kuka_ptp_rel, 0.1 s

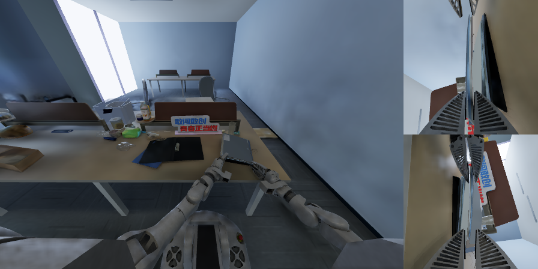R joints -90 -38 1 -80 -52 28 -18, 411 -316 53, 93 34 -13, 19 -13 97, 20. L joints 64 1 37 -70 91 4 10, 482 -151 68, 84 -53 -10, -2 15 -99, 15. Base. Camera -113 23 636, 84 0 -55, 0 -100 0

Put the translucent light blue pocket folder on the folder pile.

R: GRIP(20.7)
L: PTP_REL {A1 -0.52, A2 -0.38, A3 0.11, A4 2.06, A5 0.03, A6 0.12, A7 1.99}
L: GRIP(0.0)
